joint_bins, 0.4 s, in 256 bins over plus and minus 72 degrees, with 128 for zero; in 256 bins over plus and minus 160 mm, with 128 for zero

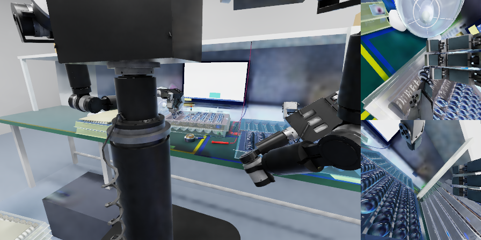R joints 96 -73 -123 -50 86 -127 -10, 344 -467 205, 94 -1 -35, 1 100 0, 114, tips -112 -40 144, -161 -174 131, -137 -196 130, -109 -215 123. L joints -92 -76 -105 79 -94 -33 -74, 590 196 94, 4 13 -99, 100 4 5, 7, tips -110 72 126, -93 91 116, -62 99 113, -41 120 109. Camera -409 -269 353, 88 38 -28, 39 -92 -1

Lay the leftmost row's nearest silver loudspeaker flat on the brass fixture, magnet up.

128 128 128 128 128 128 128 255 128 128 128 128 128 128 128 128 128 128 128 128 128 130 128 132 134 128 119 13 128 128 128 128 128 128 128 128 128 128 128 128
